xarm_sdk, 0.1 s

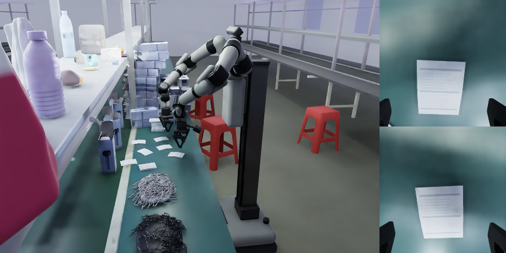R 420 -117 74, 1 -1 -100, -21 98 -1, 78. L 350 140 75, 0 0 -100, 32 95 0, 78. Base. Camera 514 1666 733, -13 -93 -34, -99 14 0
right.set_servo_cartesian([419.6, -117.4, 74.0, -179.4, 0.2, -167.9])
right.set_gripper_position(734)
left.set_servo_cartesian([350.4, 140.5, 74.8, 180.0, 0.0, 161.2])
left.set_gripper_position(733)
base.move(0.0, 0.0, 0.0)

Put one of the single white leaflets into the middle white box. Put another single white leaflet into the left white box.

right.set_servo_cartesian([422.1, -115.9, 71.8, -179.7, 0.5, -165.4])
right.set_gripper_position(729)
left.set_servo_cartesian([351.1, 141.2, 71.8, 179.7, 0.0, 158.5])
left.set_gripper_position(740)
base.move(-0.1, 0.1, 0.0)
